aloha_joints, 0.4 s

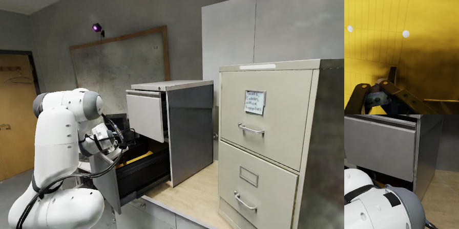R joints 34 17 4 -124 -26 140 -19, 476 314 147, 19 -18 -97, -95 21 -22, 83. Camera -184 -539 760, 81 53 -24, 54 -84 -5
[0.596, 0.299, 0.063, -2.164, -0.452, 2.450, -0.328, 1.00]

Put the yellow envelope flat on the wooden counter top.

[0.585, 0.223, 0.069, -2.130, -0.411, 2.350, -0.390, 1.00]
